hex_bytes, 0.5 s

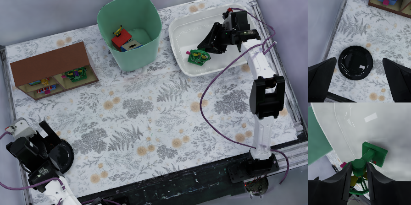R 202 1297 544, -64 72 28, 69 69 -20, 29. L -410 1182 142, -43 67 60, 82 0 58, 92. Camera 1387, 0 97 23, 100 0 0

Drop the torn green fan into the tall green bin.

7FB7AD79D7FD8017FCFFF7FF802803800800800000
